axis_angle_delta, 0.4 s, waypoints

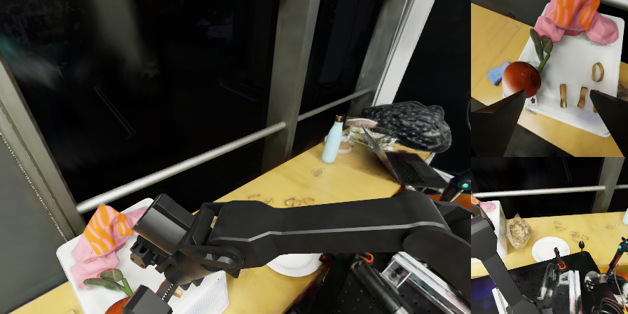R 488 280 264, 55 22 -80, 37 -93 0, 83. Camera 230 356 698, 58 -59 -56, -70 -72 3

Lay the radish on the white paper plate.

position: -3.8 6.0 -0.7; rotation: 0.05 -0.25 0.97 6.5; gripper: 8.6
